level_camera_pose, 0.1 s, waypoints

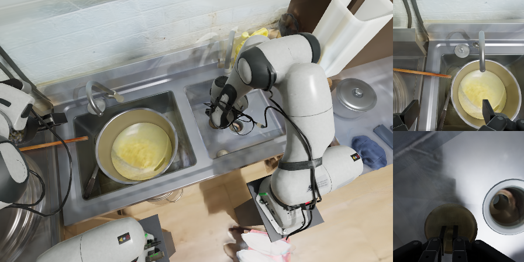R 112 1131 567, 1 100 -1, 98 -1 -22, 13. L -414 562 264, -16 87 46, 95 0 32, 89. Camera 1196, 0 92 40, 100 0 0
R528783392501600499598499478013 L396641316484587546595500532089

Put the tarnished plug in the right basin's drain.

R553781391500600500588500453000
